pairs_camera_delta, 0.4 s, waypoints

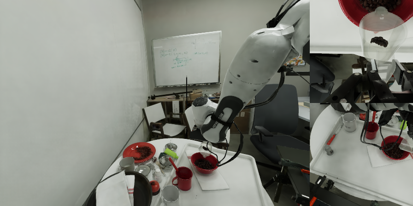R 324 229 792, 34 70 63, -86 -4 51, 26. Camera 628, -7 -97 -25

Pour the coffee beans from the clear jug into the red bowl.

position x=-9 y=-1 z=-18 rotation rx=+18.6 ry=-0.1 rz=-8.8 grip=-26
